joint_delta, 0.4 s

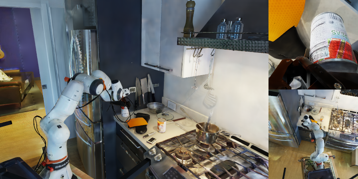R joints -11 35 22 -97 -25 159 16, 779 128 143, 47 8 -88, -15 99 1, 74. Camera -476 -932 842, 76 58 -30, 60 -80 0

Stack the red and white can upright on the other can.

R494478512502517478477460
